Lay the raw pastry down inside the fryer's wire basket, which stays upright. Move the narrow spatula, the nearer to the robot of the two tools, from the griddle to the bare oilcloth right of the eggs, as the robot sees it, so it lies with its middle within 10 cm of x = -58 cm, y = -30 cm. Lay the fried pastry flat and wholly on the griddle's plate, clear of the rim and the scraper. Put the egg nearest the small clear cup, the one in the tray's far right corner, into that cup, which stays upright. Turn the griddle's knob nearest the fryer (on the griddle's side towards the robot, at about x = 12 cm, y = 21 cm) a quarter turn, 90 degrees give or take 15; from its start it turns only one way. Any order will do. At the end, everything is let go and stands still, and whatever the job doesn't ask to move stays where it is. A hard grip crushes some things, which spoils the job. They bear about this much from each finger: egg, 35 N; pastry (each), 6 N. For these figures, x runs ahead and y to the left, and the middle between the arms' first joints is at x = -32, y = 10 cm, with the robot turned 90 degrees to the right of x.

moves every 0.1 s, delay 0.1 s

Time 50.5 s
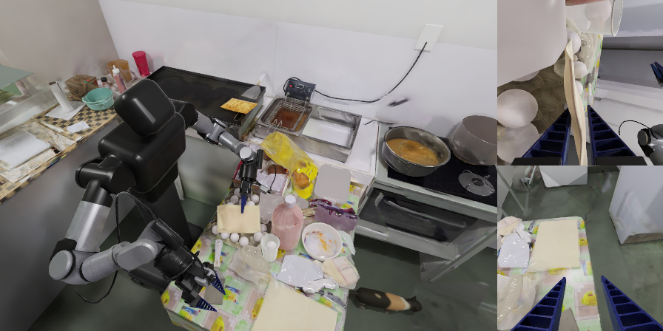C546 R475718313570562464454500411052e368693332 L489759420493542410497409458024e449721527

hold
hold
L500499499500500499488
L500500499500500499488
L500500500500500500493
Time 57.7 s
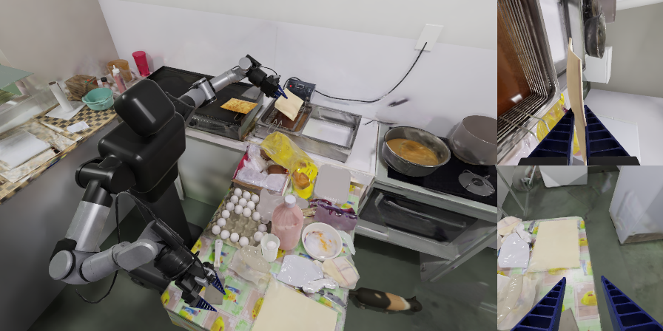C546 R475718313570562464454500411052e368693332 L548692560582540459533408477015e437681562

L503511523504496501500
L502509518504496500500
L502508515504497500500
L501508512503498500500
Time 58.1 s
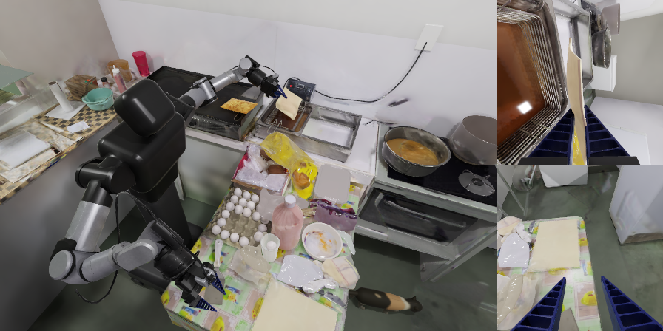C546 R475718313570562464454500411052e368693332 L549697569584542466535410473015e438681562

L501506510
L501504508502499500500
L501503506
L501503505502499500500
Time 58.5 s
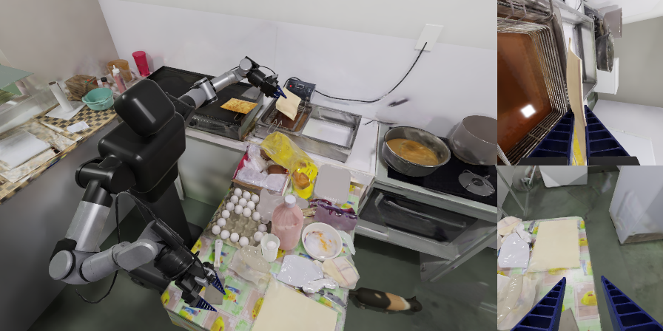C546 R475718313570562464454500411052e368693332 L550699573585543469535411471015e438681562

L500503505
L500503505502499501500
L500504505
L501502504
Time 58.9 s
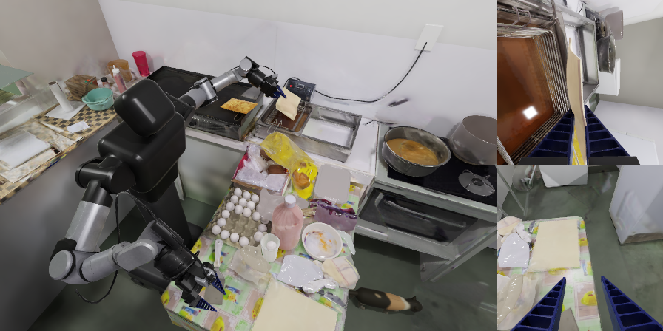C546 R475718313570562464454500411052e368693332 L549700575585544470536412470015e438680562

L501501502
hold
hold
hold
